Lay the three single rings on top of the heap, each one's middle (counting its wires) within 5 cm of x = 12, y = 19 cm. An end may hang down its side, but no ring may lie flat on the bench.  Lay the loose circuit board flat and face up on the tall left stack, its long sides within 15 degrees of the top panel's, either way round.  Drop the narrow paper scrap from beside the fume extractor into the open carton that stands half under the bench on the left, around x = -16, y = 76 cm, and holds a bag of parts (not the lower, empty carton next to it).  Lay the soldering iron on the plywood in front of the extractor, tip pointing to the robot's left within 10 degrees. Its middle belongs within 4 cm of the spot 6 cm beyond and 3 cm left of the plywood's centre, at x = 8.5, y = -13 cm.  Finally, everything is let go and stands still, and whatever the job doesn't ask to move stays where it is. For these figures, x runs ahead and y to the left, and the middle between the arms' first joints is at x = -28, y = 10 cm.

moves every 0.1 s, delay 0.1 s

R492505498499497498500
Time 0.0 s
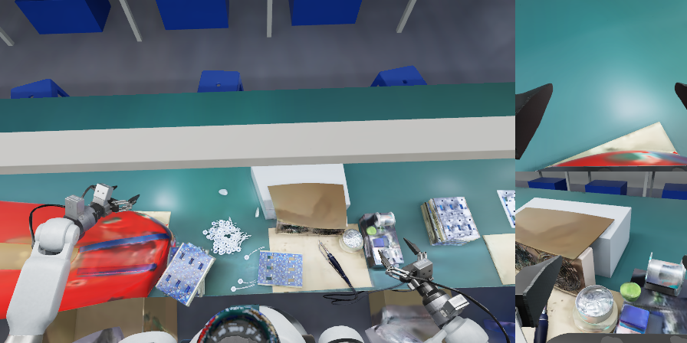C562 R601740311462523589592502539098e571760188 L376748362530560574593499463099e352707216

R485511496498494497500
R469522491495488494500e512477473
R458530488494483491500e517468466
R449538484492480489500
R445539484491479488500
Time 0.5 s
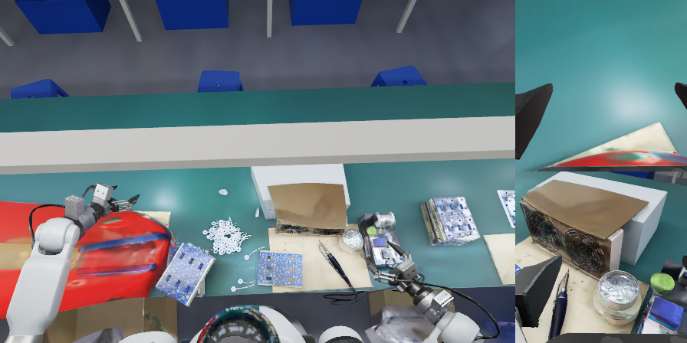C562 R588749307449533579583496555098e575753181 L376748362530560574593499463099e352707216

R442536484491478488500e528466482
R441533483492477488500e536460485
R440534480491478489490
R439532481492478489490
R437527481493478489482e545467512
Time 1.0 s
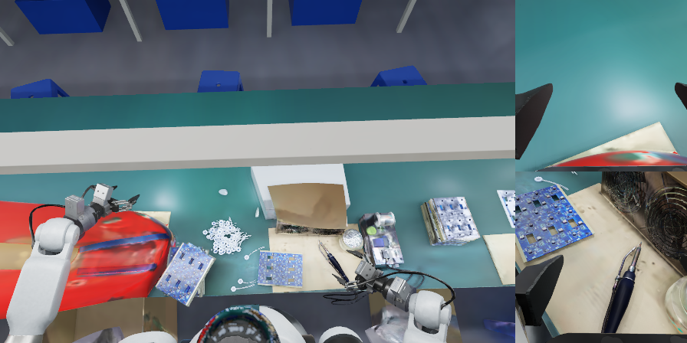C562 R561767299434556550556491582093e589739177 L376748362530560574593499463099e352707216

R436524481492478489487e554463523
R440525476490476488479
R446524478491475487485
R458523480494481491490e545476557
R467524479496487494500e528480541
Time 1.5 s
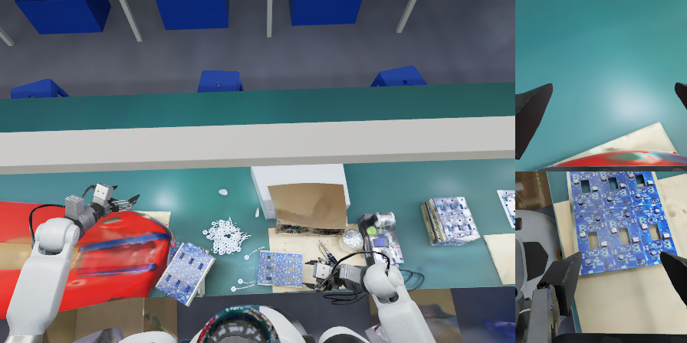C562 R533780291436575516520496598067e613726194 L376748362530560574593499463099e352707216

R480521481496492496500
R488514487498494497500
R495507495499497499500
R498502498
hold
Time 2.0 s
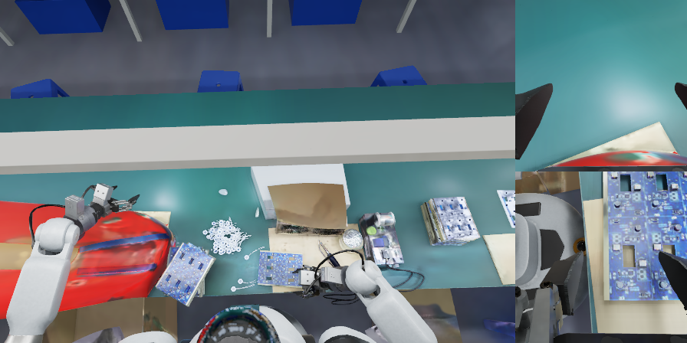C562 R526788285438579505508500600065e621721206 L376748362530560574593499463099e352707216

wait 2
R498502503
R497504506500499500500
R496506508
R498504505
R498505503
